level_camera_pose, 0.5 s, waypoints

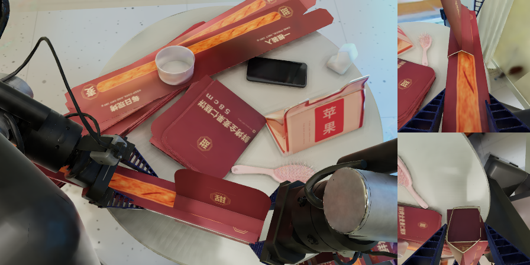R 101 647 133, -28 95 11, -33 1 -94, 63. L -94 659 199, 80 52 -29, -33 -3 -94, 57. Camera 777, 0 90 43, 100 0 0
R525662283472595511467501406063 L476665300580552471467497406057

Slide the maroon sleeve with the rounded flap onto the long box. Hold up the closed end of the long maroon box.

R535669280472595511467502405057 L486670296580552471467497406050
